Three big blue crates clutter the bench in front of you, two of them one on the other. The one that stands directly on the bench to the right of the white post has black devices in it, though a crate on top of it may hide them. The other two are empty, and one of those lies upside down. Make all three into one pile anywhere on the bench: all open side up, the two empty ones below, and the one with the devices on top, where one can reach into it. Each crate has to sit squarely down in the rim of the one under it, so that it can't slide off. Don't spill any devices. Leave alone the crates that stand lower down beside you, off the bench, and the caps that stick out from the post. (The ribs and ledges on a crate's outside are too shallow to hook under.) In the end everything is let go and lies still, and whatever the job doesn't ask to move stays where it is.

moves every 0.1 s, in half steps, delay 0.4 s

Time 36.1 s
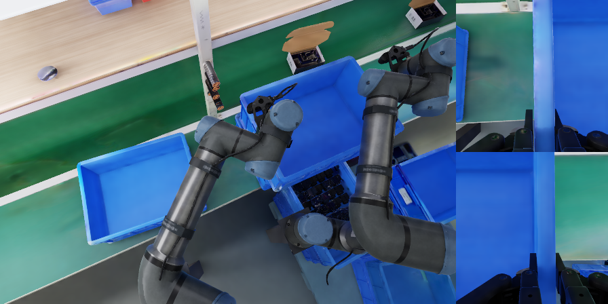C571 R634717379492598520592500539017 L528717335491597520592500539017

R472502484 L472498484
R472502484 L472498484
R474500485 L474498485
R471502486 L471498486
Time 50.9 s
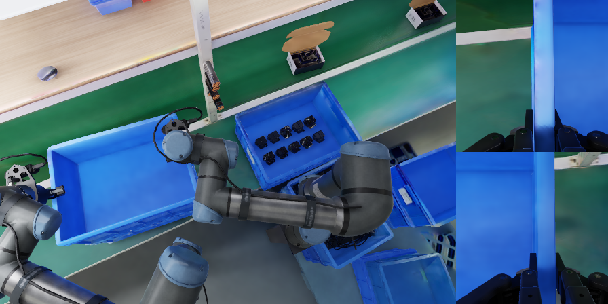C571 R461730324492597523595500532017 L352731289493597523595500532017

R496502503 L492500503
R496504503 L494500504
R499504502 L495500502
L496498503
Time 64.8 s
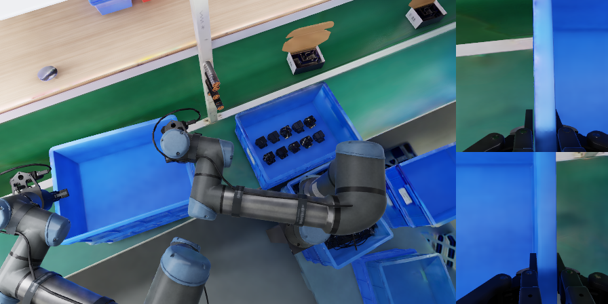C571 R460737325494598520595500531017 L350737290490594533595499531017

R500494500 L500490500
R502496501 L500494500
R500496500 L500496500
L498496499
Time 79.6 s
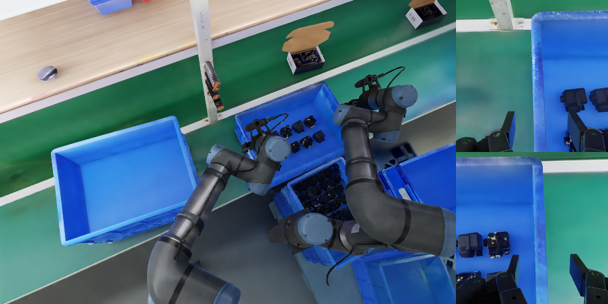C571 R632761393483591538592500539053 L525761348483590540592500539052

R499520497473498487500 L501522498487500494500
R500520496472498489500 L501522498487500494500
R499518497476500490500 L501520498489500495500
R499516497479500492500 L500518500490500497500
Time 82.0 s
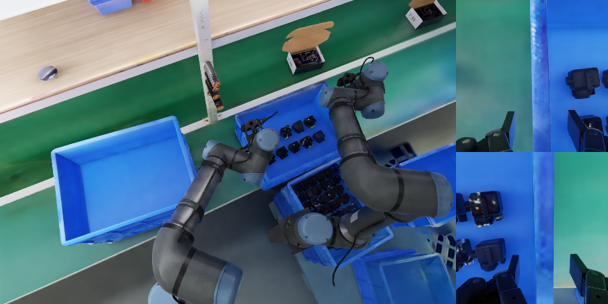C571 R633779392500600500592500539053 L526778348490596525592500539052

R498508499 L499510497
R498508499 L499510497
R498508499 L499510497
R498506499 L500508500
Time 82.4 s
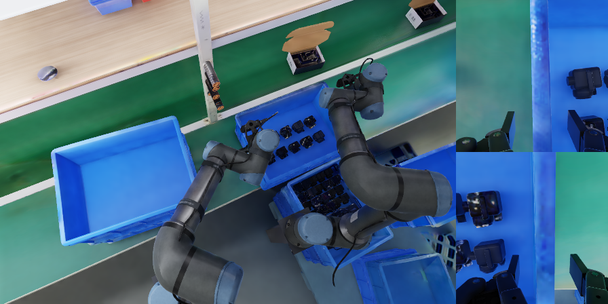C571 R633780392500600500592500539053 L526780348490596525592500539052

R498506499 L500510500
R498508499 L500510500
R498508499 L501510498
R498508499 L499510497
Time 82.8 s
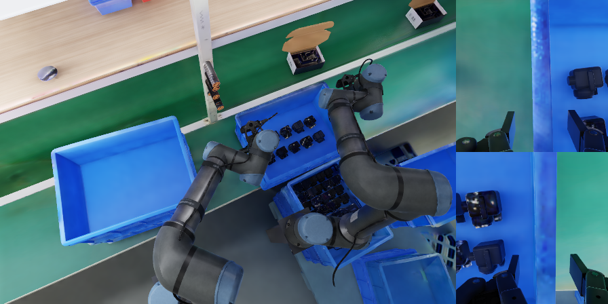C571 R633781392500600500592500539053 L526781348490596525592500539052

R498508499 L499510497
R498506499 L499508497
R498504499 L501506498
L500504500
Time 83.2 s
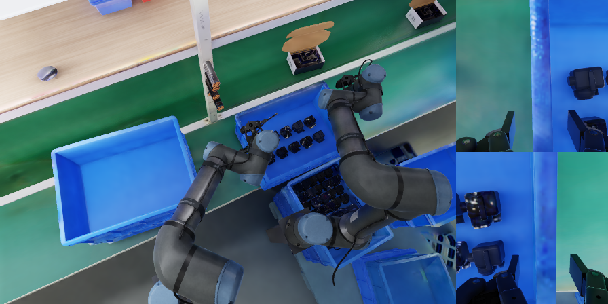C571 R633782392500600500592500539053 L526782348490596525592500539052

L500504500
hold
hold
hold
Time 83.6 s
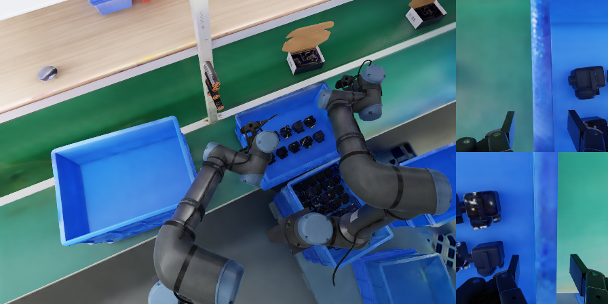C571 R633783392500600500592500539053 L526782348490596525592500539052

R500500500500500500482 L500500500497500501483
R500500500500500500482 L500500500497500501483
R500500500500500500472 L500500500498500499473
R500500500500500500487 L500500500500500500488
R500498500500500500484 L498498499500500500484
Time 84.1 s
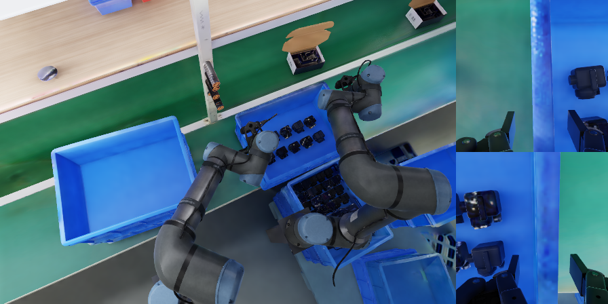C571 R632783392500600500592500539053 L526783348490596524592500539052

R500496500500500500494 L500494500500500500494
R500496500500500500487 L500494500500500500487
R500494500500500500492 L500494500500500500492
R500492500500500500482 L500492500500500500482
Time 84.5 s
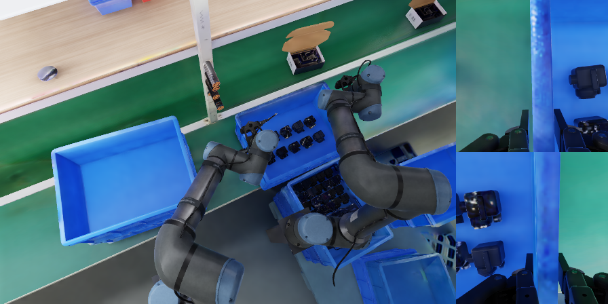C571 R632783392500600500592500539024 L526783348490597524592500539024

R499490502502500501483 L500488500500500500483
R499480502502500501483 L501480503503500499483
R500472504502500501483 L501472503503500499483
R500470500 L501470503
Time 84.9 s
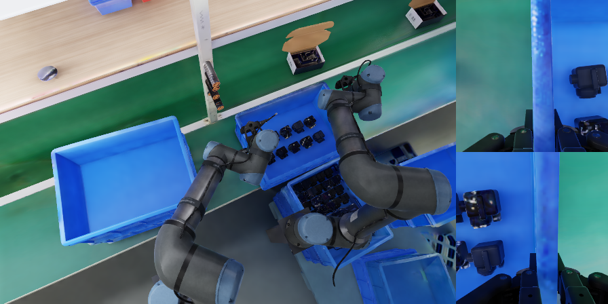C571 R633783392500600499592500539017 L525783347490597523592500539017

R500474500 L502472501
R501474498 L503476499
R501474498 L504476497
R502452483 L503452484
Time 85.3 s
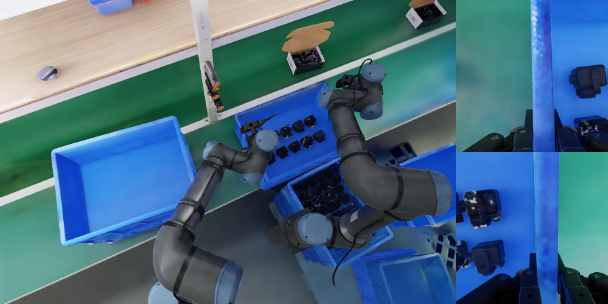C571 R632780391500600499592501539017 L525780347490597523592500539017

R502430470 L503428470
R503412462 L503410462
R502414463 L502412463
R500414464 L500414464
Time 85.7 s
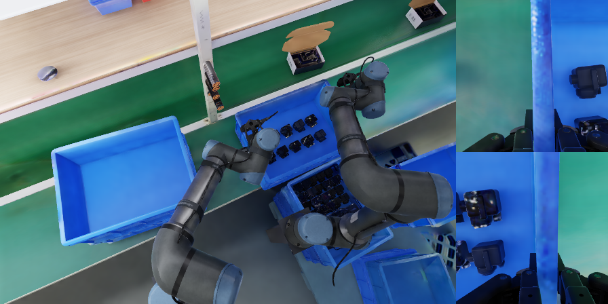C571 R632777391500600499592501539017 L525777346490597523592500539017

R495414464 L497414465
R488414465 L488416465
R480416468 L480416468
R468418471 L469418472
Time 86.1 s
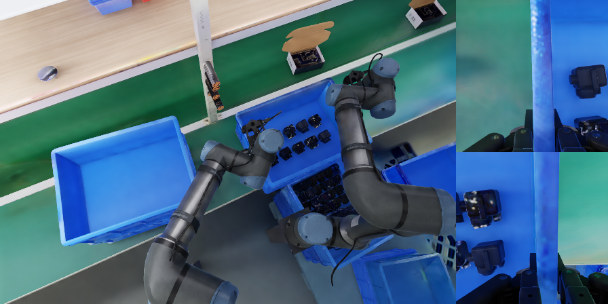C571 R632763384500600499592501539017 L526763340490597523592500539017

R461420474 L462420473
R449414473 L450414471
R441406471 L442406469
R434400467 L433400469
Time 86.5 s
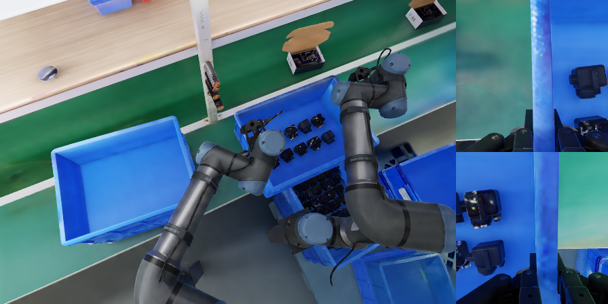C571 R630748377500600499592501539017 L523748333490597524592500539017

R434402467 L433402469
R434402467 L433402469
R434402470 L435402468
R435402468 L434402467
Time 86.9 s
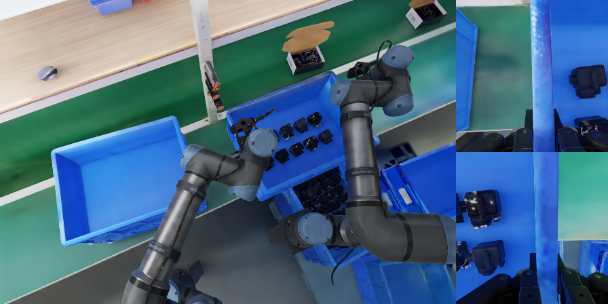C571 R620733372500600499592501539017 L514733328490597524592500539017

R434402467 L434402467
R434402467 L434402467
R435402468 L434402467
R435404468 L434404467
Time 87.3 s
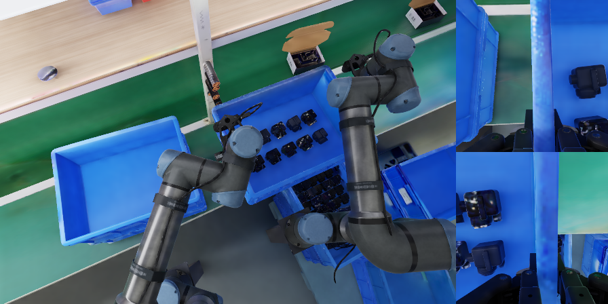C571 R608716366500600499592501539017 L501716322490597524592500539017

R436404467 L434404467
R460438478 L457438479
R484472492 L482472491
hold
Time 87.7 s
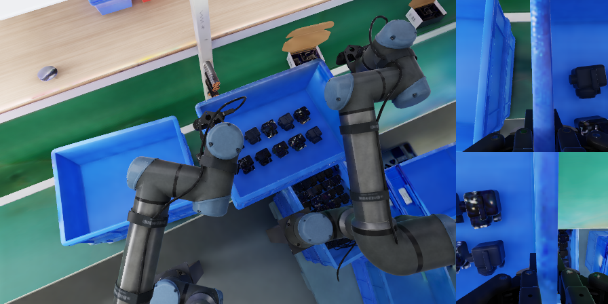C571 R596699360500600499592501539017 L489699316490597524592500539017

hold
hold
hold
hold
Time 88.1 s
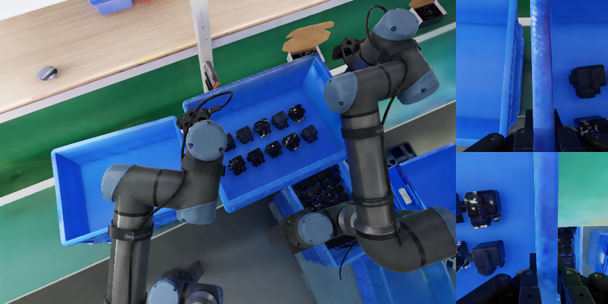C571 R589689357500600499592501539017 L482689312490597524592500539017

hold
R491498496 L487498496
R480498490 L478498491
R471498486 L469498487
R471498486 L469498485
R471498486 L469498487
R471498486 L469498487
R474498485 L470498488
R474498485 L471500486
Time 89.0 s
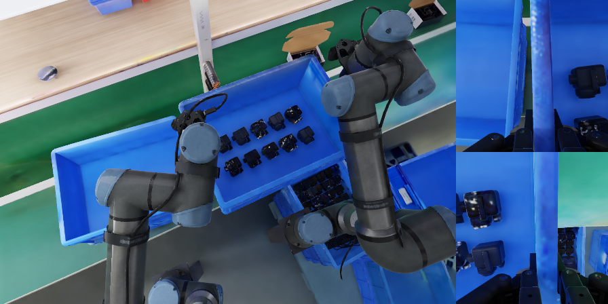C571 R585689355500600499592501539017 L479689311490597524592500539017

R474498485 L471500486
R471498486 L469498487
R471498486 L469498487
R471498486 L469498487
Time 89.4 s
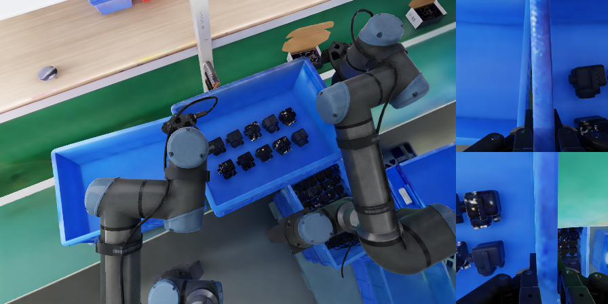C571 R580689353500600500592501539017 L473689309490597524592500539017

R472498484 L469500485
R474498485 L471500486
R474500485 L471500486
R473500487 L471500486
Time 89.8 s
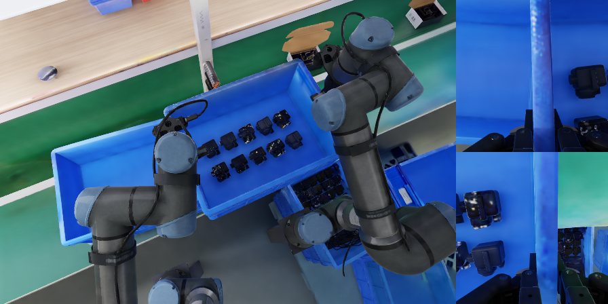C571 R574689351500600500592501539017 L468689307490597524592500539017

R471498486 L469500485
R471498486 L469500485
R471498486 L469500485
R471498486 L469500487
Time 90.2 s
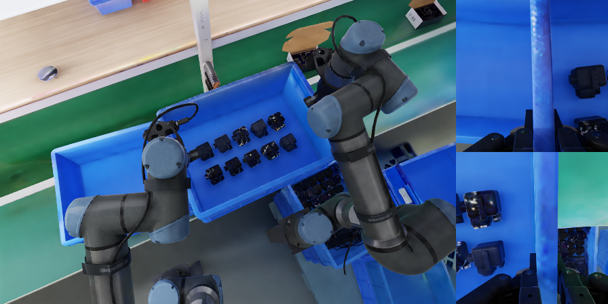C571 R569689348500600500592500539017 L463689304490597524592500539017

R473498487 L471500486
R474498485 L471500486
R474500485 L471500486
R471498486 L469500487
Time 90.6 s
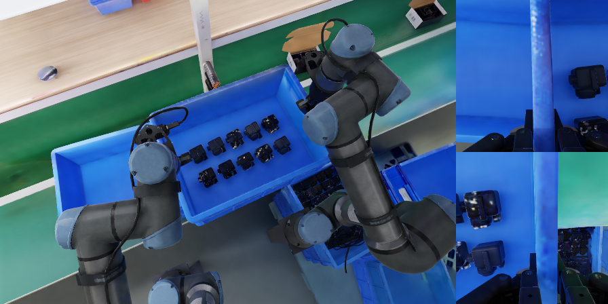C571 R563689346500600500592500539017 L457689302490597524592500539017

R471498486 L469500487
R471498486 L469500485
R473498487 L471500486
R475498488 L473500487
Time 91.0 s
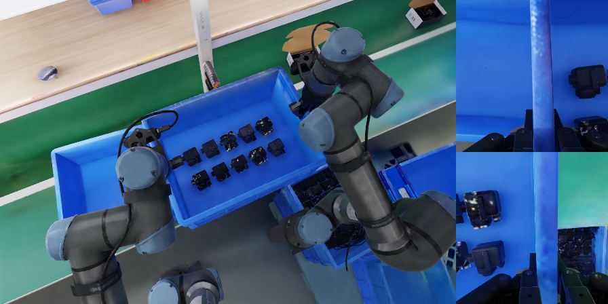C571 R558689344500600500592500539017 L452689300490597524592500539017

R473498487 L471500486
R473498487 L471500486
R471498486 L469500485
R473498487 L471500486
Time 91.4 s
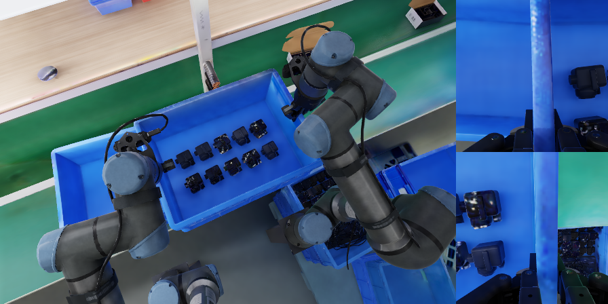C571 R553689341500600500592500539017 L446689297490597524592500539017

R471498486 L469500485
R471498486 L469500487
R473498487 L470500488
R473498487 L470500488
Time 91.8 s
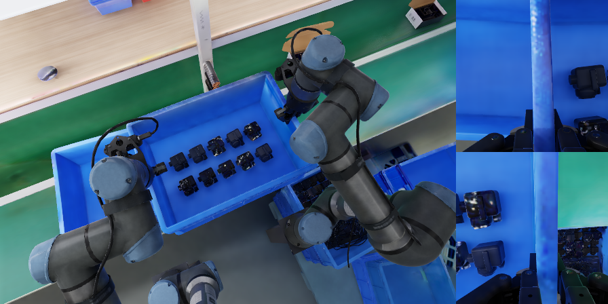C571 R547689339500600500592500539017 L441689295490597524592500539017

R472498489 L471500486
R470498488 L469500485
R472498489 L469500485
R472498489 L469500485
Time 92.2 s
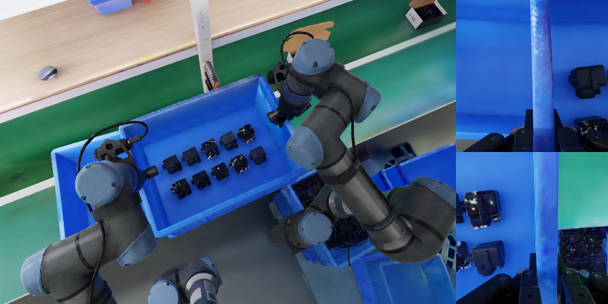C571 R542689337500600500592500539017 L435689293490597524592500539017

R472498489 L469500487
R472498489 L470500488
R473498487 L470500488
R473498487 L471500486
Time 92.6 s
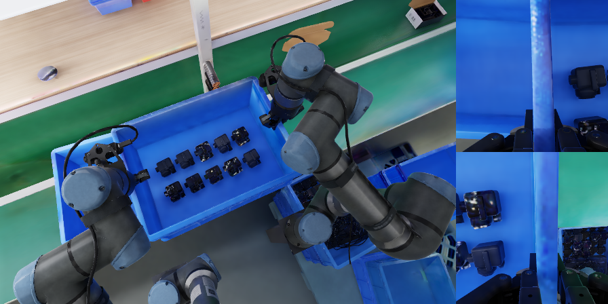C571 R536689334500600499592500539017 L430689290490597524592500539017

R472498489 L469500485
R472498489 L469500485
R472498489 L469500487
R471498486 L469500487
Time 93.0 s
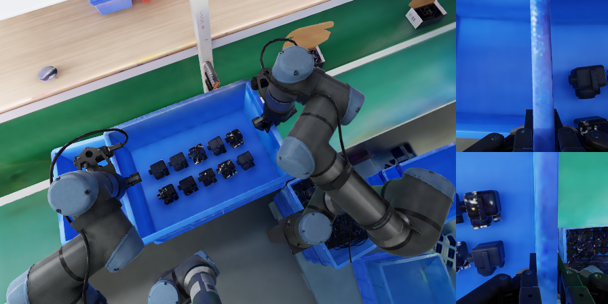C571 R531689332500600499592500539017 L425689288490597524592500539017

R472498489 L470500488
R472498489 L471500486
R474498489 L471500486
R472498489 L469500485
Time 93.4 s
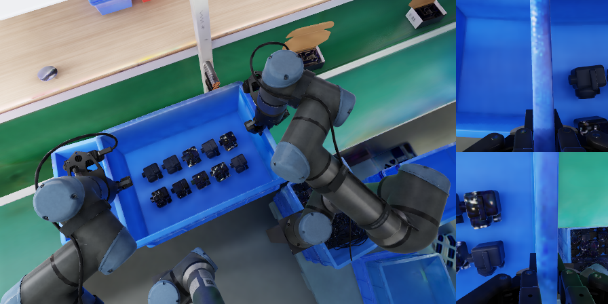C571 R526689330500600500592500539017 L419689286490597524592500539017

R472498489 L470500488
R470498488 L469500487
R472498489 L469500487
R472498489 L471500486
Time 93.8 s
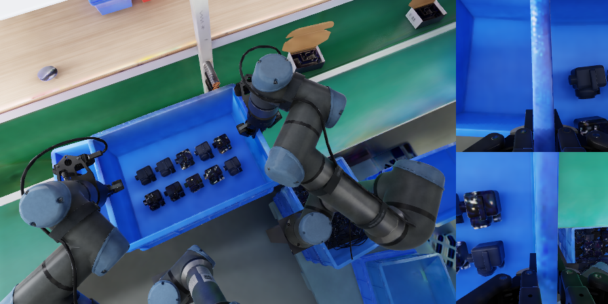C571 R520689327500600500592500539017 L414689283490597524592500539017

R474498489 L470500488
R472498489 L470498490
R471498490 L468498489
R470496490 L468498489
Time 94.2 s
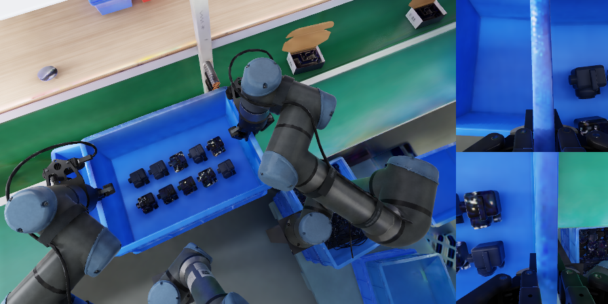C571 R515689325500600500592500539017 L409689281490597524592499539017

R471498490 L470498490
R473498491 L468498493
R472498493 L469498496
R470498492 L466500497
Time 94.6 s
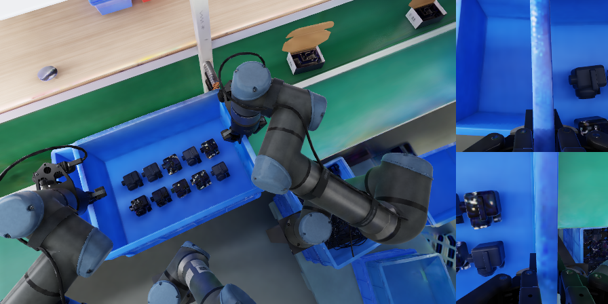C571 R509689323500600500592500539017 L403689279490597524592500539017

R470498492 L466500497500502500490
R472498493 L468498498
R473498496 L469496500
R472498498 L469498500
